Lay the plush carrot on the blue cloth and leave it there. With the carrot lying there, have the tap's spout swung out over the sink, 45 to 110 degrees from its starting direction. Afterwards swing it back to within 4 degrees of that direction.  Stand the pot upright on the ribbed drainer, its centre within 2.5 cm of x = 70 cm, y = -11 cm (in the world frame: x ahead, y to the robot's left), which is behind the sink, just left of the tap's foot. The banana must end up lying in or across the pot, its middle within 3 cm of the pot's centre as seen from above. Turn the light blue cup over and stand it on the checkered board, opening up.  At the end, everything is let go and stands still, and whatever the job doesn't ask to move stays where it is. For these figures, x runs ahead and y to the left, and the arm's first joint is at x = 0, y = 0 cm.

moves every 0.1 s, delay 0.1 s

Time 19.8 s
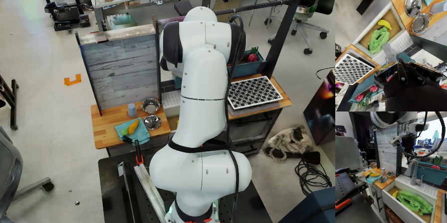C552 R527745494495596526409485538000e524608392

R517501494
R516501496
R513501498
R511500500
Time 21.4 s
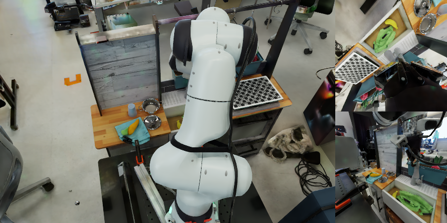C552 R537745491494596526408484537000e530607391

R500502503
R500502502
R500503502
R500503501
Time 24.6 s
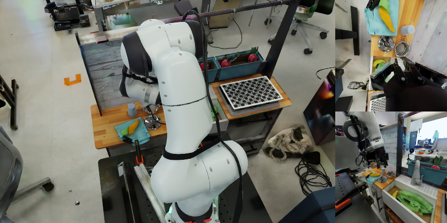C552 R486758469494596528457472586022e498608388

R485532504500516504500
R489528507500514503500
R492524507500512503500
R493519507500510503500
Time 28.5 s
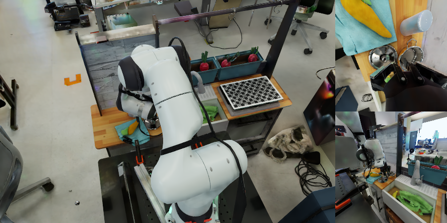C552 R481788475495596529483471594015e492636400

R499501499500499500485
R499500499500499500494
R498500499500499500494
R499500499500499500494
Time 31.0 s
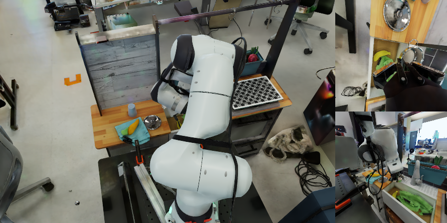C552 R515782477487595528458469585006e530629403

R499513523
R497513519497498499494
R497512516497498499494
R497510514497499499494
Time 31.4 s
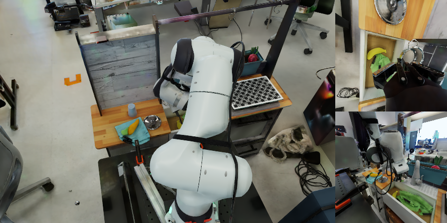C552 R516784485486595528457468585006e530634404

R498509511497499499494
R498509508497500499494
R498509507497500499494
R498509507497500499494
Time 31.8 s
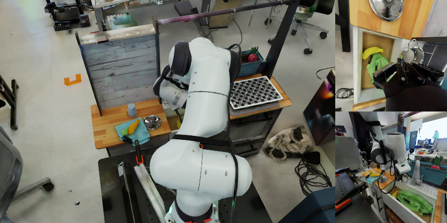C552 R515785489485595529457468584006e529637405

R498508506497500499494
R498507503497500499494
R498505501496500499494
R499504499496500498494
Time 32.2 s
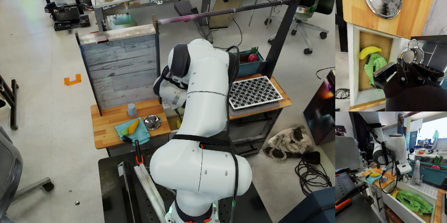C552 R515787491485595529456468584006e528639406

R499503498496500498494
R499502498497501499494
R498502497497501499494
R499502497497501499494
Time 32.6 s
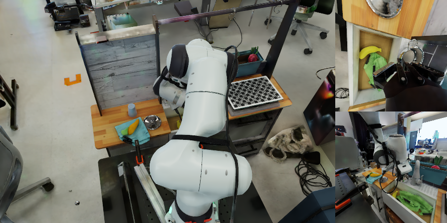C552 R515787491486595528456469584006e527639406

R499501498
hold
hold
hold
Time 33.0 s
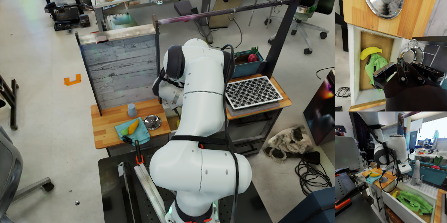C552 R515788490487596526456471585006e525639406

hold
hold
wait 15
R499500499500500501520
R500500499500500500520
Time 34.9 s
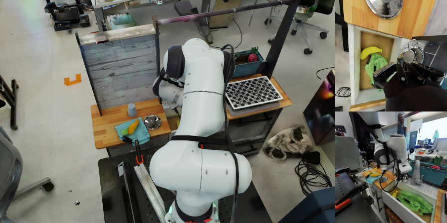C552 R515788491487596526456471585007e525639406

R500500499500500500519
R501500499500500500509
hold
hold
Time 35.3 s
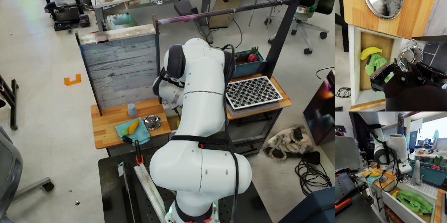C552 R515788490487596526456471585026e526638406

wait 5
R501491498
R502482496
R503475489500493499500
R504470483500486498500
R503476479499479497500
R503483477498475496500
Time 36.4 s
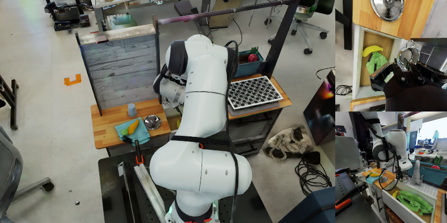C552 R515782488486596525450471582026e527634405

R502490477498473496500
R501494478498473495500
R500497479498473495506
R500497480498472495506
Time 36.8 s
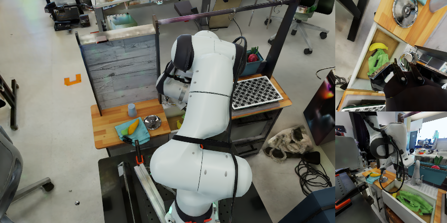C552 R516779482484597520430475566027e531628402

R500497482499472496505
R500497483499472496500
R502499485499473496500
R503501485499473496500
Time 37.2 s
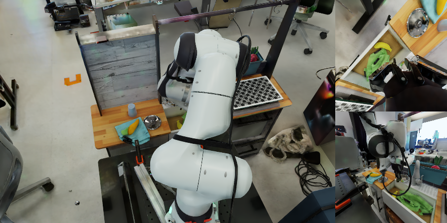C552 R515779477484598514413479544033e533626401

R503503487499472496500
R503505488498472496500
R504508490498472496505
R504510492499473496505
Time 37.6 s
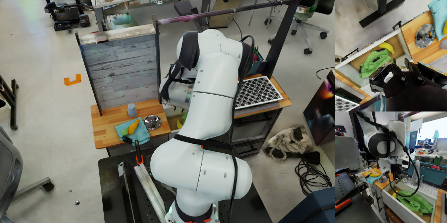C552 R516780472484598508403483519034e535625401

R505512493499473495500
R505514494500473495500
R506517495499472495500
R507520495499472495500
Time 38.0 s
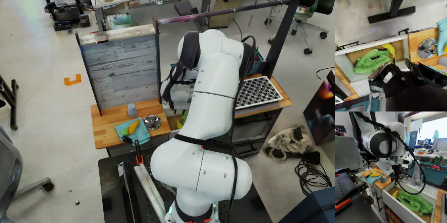C552 R516781468487599502401487492038e535625401

R508522496499472495500
R508522498500473495500
R507519503500481496500
R507518505500483496506
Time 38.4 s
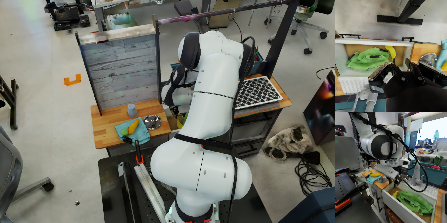C552 R517784464490600498407490466038e536626401

R506517506500484496506
R506517506501483496500
R505516507501487496500
R505516506501487496500
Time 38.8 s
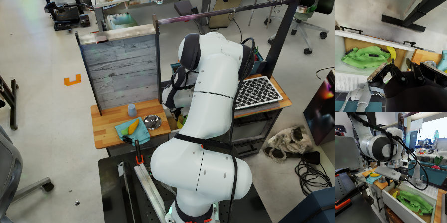C552 R518786462493600496413492452044e536628401

R505517507501485496500
R505516507501486496500
R504514509501490497500
R504513510501494497500
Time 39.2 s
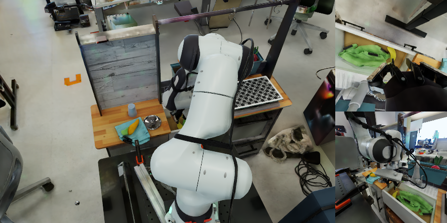C552 R519788461495600495419493441044e536629402

R504511511501497497500
R504510511501498497500
R503510511501498498500
R503510511
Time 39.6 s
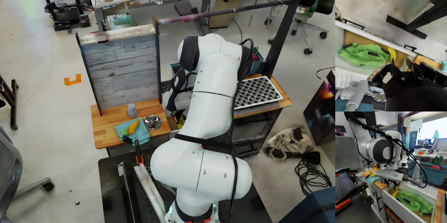C552 R519789461495600495421493439044e535629402

R502509510
R501507507
R500505504
R500502502
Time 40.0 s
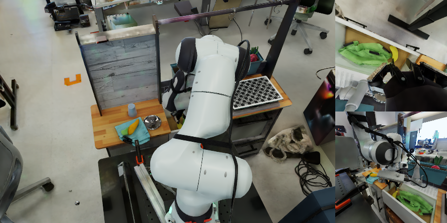C552 R520791463497600496422495438044e534632403

hold
R501498499
R501497498
R500497498
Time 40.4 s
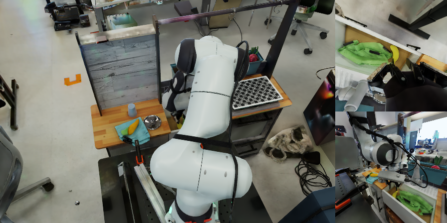C552 R520792464497600496422495438044e534633404

R500497498
R500497498
R500497498
R500497498
R500497498
R500497498
R500497498
R500497498
R500498498
R499498498
R499499498
R498500499
hold
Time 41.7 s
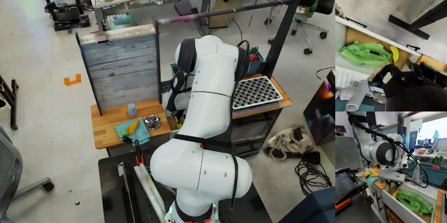C552 R520791463497600496422495438044e534632403

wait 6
R500509502
R500517504
R500532507
R500546510
R500547512
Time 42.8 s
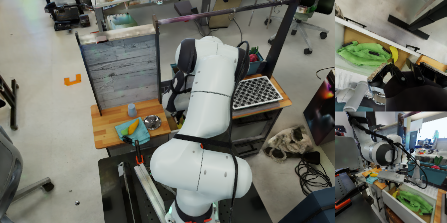C552 R520793463497600495422494438044e534634404

R500552512
R501553512
R501546512
R501538511
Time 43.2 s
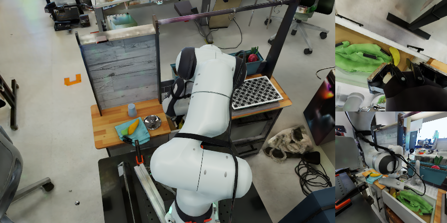C552 R519804463495600494422493438044e535643406

R501528511502500498500
R502520511502500498500
R502514510502499498500
R502511509502499497500
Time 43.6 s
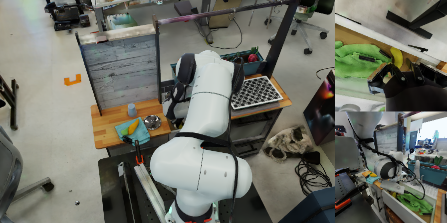C552 R519810464495600494421492439044e535650407

R501510507502499497500
R501509506502499497500
R500509505502500498460
R500507504501500499460
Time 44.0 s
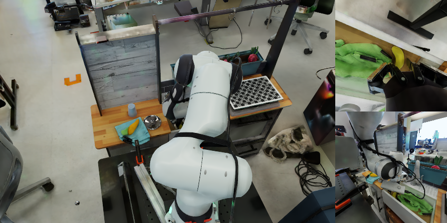C552 R519811465497600494422494438042e533651407

R501505504501501500460
R502502503501501500469
R502502502501501500472
R501502501501501500473
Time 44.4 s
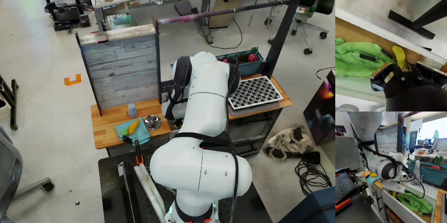C552 R519812466497600495422495438027e532652407

R501502500501501500473
R501502500501501500473
R501502500
R501502500
R501502500
R501502500
R501494501
R501485502
R501466501
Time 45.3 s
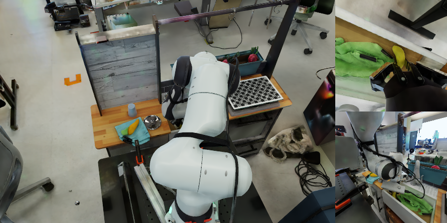C552 R519812466497600495422495438027e532651407

R500447499
R497427497502500500490
R493413492503500500490
R493428487
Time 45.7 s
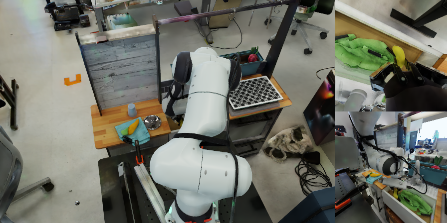C552 R520803470498600499422498437027e532645407

R488429490506500499490
R483430496511499498490
R482443509514499497490
R483454517515498496490
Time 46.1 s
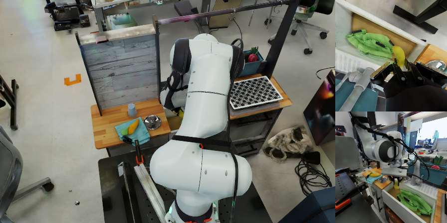C552 R517786475498600508423504437027e529631404

R486466522514498496490
R488478528513498496490
R491487531512498497490
R492492534511498497490
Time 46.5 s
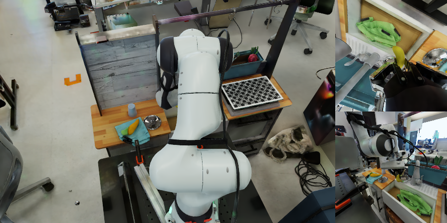C552 R512777484501597523424516437027e520627403

R494496528509499498490
R495504524507499498490
R496508520505499499490
R496510518505499499490
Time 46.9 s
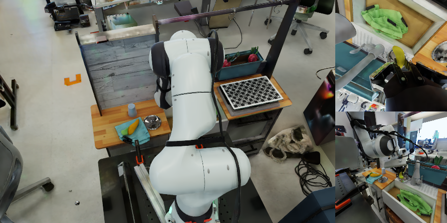C552 R510776493503595532426524437027e515630404

R497509516504500500490
R497507513503500500490
R498505508
R498504505
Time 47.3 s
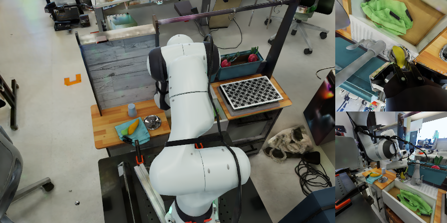C552 R509779498504593536427527437027e513635405

R499505503
R499507502
R499508502
R500507501
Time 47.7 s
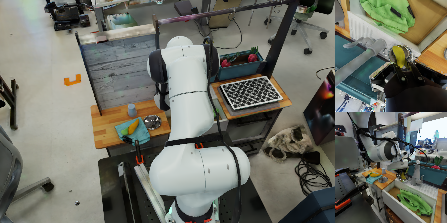C552 R509780500504593537427528437027e513638406

R500505500
R500502499
hold
R500498498
